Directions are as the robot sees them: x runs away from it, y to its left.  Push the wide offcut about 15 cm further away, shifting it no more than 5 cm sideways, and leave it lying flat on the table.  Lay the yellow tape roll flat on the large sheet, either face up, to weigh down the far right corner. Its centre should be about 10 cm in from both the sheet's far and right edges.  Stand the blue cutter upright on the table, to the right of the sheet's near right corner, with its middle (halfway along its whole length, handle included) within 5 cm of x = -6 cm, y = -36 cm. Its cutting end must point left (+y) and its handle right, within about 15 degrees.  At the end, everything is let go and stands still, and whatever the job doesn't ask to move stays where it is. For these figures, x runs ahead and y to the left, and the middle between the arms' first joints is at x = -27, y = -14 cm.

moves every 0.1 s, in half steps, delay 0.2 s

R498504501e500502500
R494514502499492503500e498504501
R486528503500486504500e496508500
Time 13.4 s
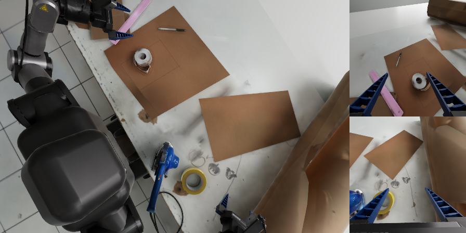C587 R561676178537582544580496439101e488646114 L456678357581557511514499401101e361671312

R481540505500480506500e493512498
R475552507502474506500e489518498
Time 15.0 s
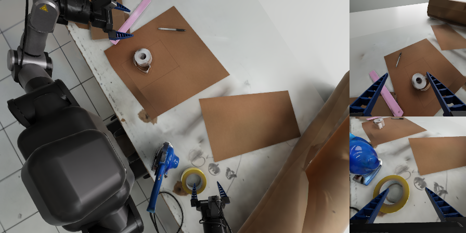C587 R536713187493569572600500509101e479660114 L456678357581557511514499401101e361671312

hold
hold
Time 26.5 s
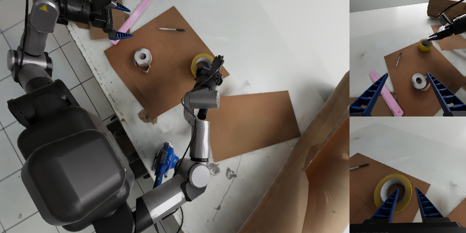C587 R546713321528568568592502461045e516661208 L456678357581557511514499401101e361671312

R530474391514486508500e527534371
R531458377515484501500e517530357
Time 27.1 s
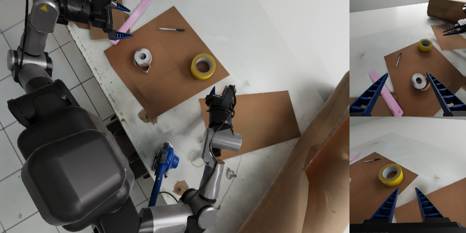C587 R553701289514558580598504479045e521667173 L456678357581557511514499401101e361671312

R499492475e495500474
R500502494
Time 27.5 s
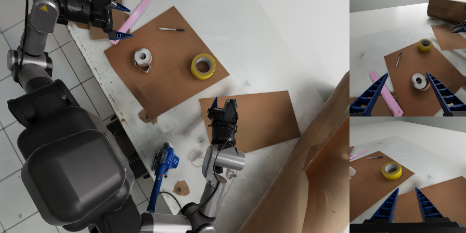C587 R553698282514557581599500483045e521667165 L456678357581557511514499401101e361671312

hold
hold
hold
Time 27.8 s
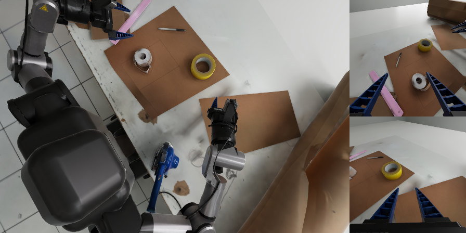C587 R553698282514557581599500483045e520667165 L456678357581557511514499401101e361671312

hold
R498506494e498504494
R494520479501498502500e490510478
R490538455501496504500e480518458
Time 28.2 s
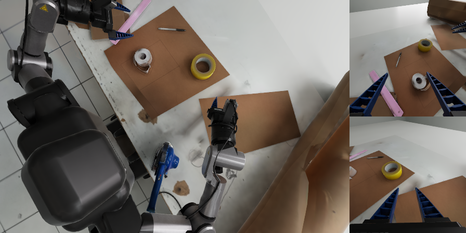C587 R553698282514557581599500483045e520667164 L456678357581557511514499401101e361671312

R485554431500496506500e469522439
R478564412500494506500e457522424
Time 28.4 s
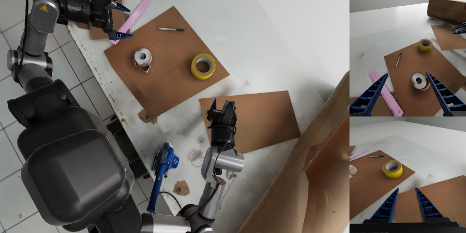C587 R551701278512556582599501485045e518669160 L456678357581557511514499401101e361671312

R475568398502494506500e448518413
R472568389e440510407
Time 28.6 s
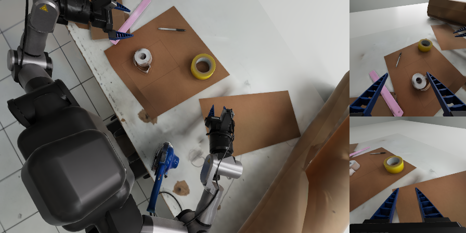C587 R549707270508556583599503488045e514671153 L456678357581557511514499401101e361671312

R468564384501498502500e434500407
R461556384e433490412
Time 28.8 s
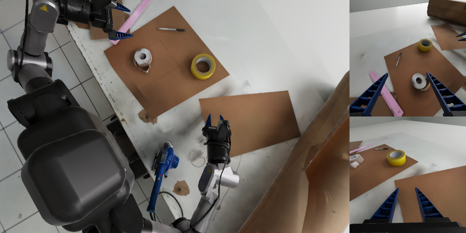C587 R546713259507555583599504490045e509672144 L456678357581557511514499401101e361671312

R463548388498500501500e433480418
R462540399497500499500e439472429
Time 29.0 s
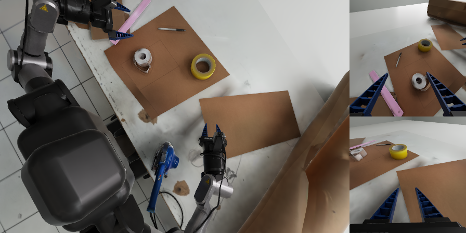C587 R543718248505554584600503492045e502671135 L456678357581557511514499401101e361671312

R465532413497500497500e446468441
R470526426e457470452
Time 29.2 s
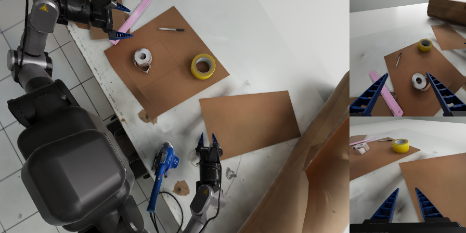C587 R539722238505554584600502492045e497669128 L456678357581557511514499401101e361671312

R475516445497502499500e468474467
R486510467e480482480
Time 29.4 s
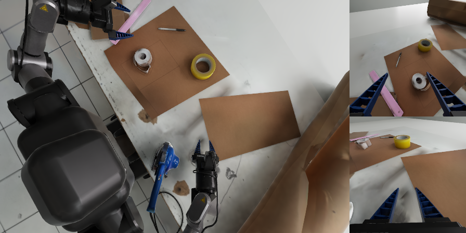C587 R536724231506555583600501493045e492666123 L456678357581557511514499401101e361671312

R493506486e493494492
R499502496
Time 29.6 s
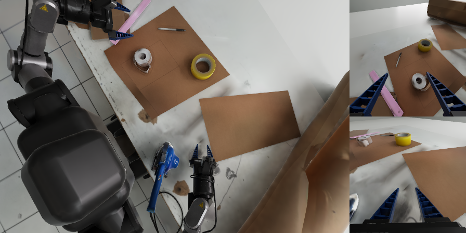C587 R534725227507556583600500492045e490664121 L456678357581557511514499401101e361671312

hold
hold
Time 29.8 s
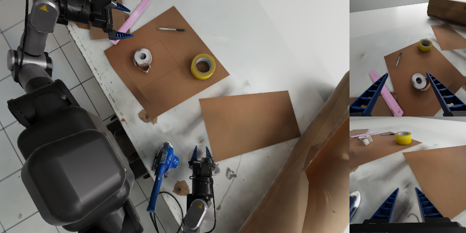C587 R534725227507556583600500492045e489664121 L456678357581557511514499401101e361671312

hold
R504512500
R504524500
R503530501
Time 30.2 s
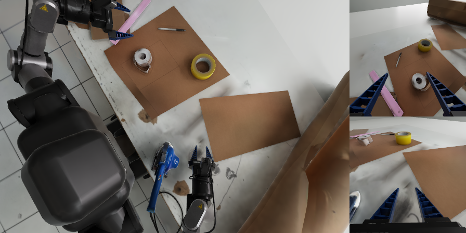C587 R534726227507556583600500492045e489664121 L456678357581557511514499401101e361671312

R501518502
R504512505
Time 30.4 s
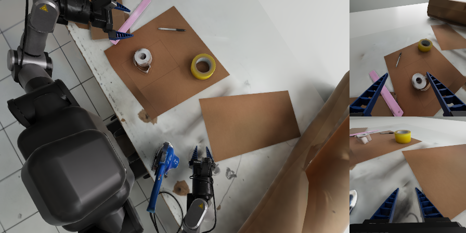C587 R534729226507556583600500492045e489666121 L456678357581557511514499401101e361671312

R507510508
R515506512
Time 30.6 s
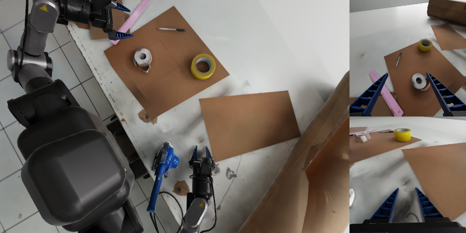C587 R535730226507556583600500492045e489667122 L456678357581557511514499401101e361671312

R523502517500504500500
R527500520
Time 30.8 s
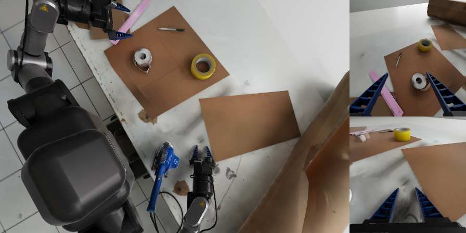C587 R536731227507556583600500492045e490668123 L456678357581557511514499401101e361671312

R525500521500504500500
R527498520500506500500
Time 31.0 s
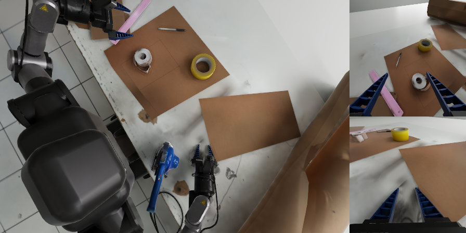C587 R539731229508556582599500490045e491669125 L456678357581557511514499401101e361671312

R525498521
R524498519502504499500
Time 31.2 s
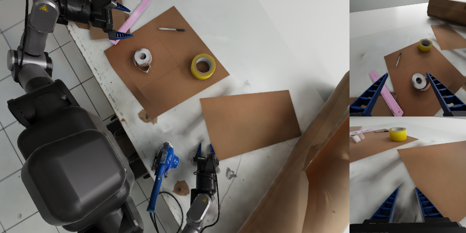C587 R541731230510556582599500488045e493669126 L456678357581557511514499401101e361671312

R516500513
R516500513500504500500
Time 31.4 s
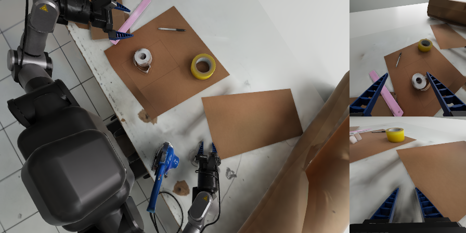C587 R544731232511556582599500486045e494670127 L456678357581557511514499401101e361671312

R521500518
R527498520500504500500
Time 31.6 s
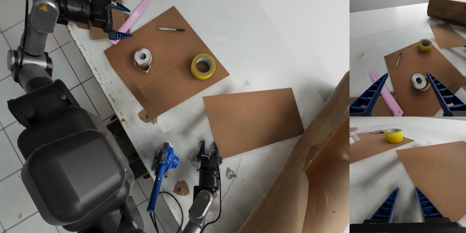C587 R545731233512556582599500485045e496670128 L456678357581557511514499401101e361671312

R527498520502506499500
R525500521
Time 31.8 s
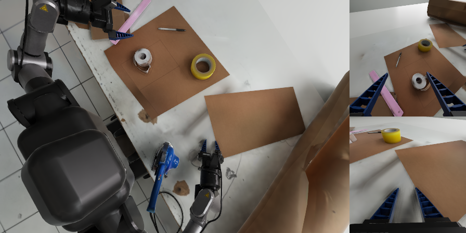C587 R548731234514557581599500483045e497671130 L456678357581557511514499401101e361671312

R523500521500504500500
R525498521500506500500
